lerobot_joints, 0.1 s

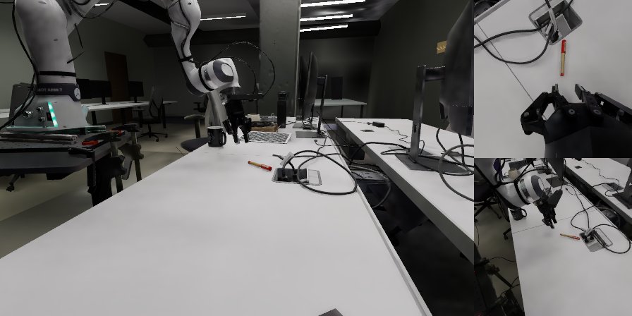R joints 19 47 -6 -108 -43 156 -68, 615 109 86, 20 -32 -93, -83 -55 1, 46. Camera 507 -928 288, 8 96 -25, 100 -8 -1
{"j1.pos": 18.9, "j2.pos": 46.9, "j3.pos": -5.7, "j4.pos": -108.2, "j5.pos": -43.0, "j6.pos": 156.2, "j7.pos": -68.3, "grip.pos": 52}

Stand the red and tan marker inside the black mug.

{"j1.pos": 18.6, "j2.pos": 49.6, "j3.pos": -7.4, "j4.pos": -105.8, "j5.pos": -44.0, "j6.pos": 157.1, "j7.pos": -67.9, "grip.pos": 53}
